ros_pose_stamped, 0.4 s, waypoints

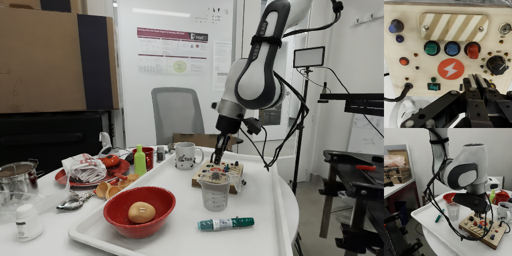R 529 -129 80, 23 3 -97, -9 100 1, 0. Camera 345 492 322, 40 -90 -19, -91 -41 0
pose: {position: {x: 0.5286, y: -0.1292, z: 0.0798}, orientation: {x: -0.044, y: 0.992, z: 0.008, w: 0.117}}
gripper: {position: 0.0000}

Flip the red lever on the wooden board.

pose: {position: {x: 0.5372, y: -0.1291, z: 0.0602}, orientation: {x: -0.035, y: 0.992, z: 0.005, w: 0.119}}
